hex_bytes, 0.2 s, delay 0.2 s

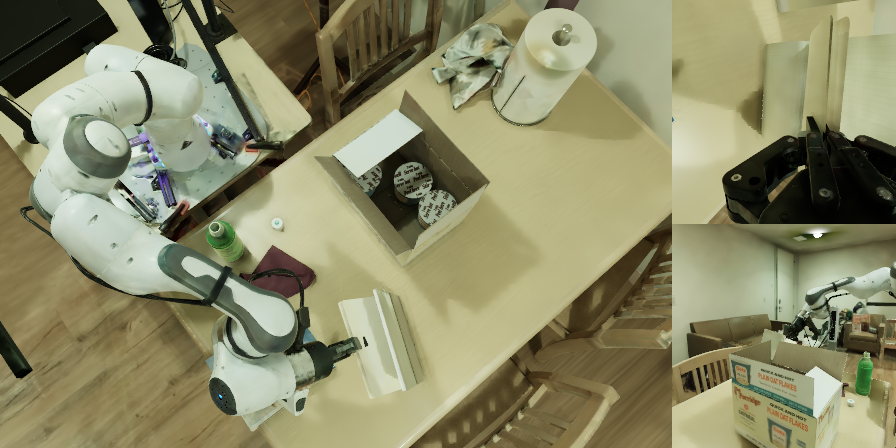R 52 1191 90, 71 64 30, 59 -77 24, 4. Camera 1401, 0 96 28, 100 0 0

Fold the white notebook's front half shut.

8047D67F07F27FC80CFFF
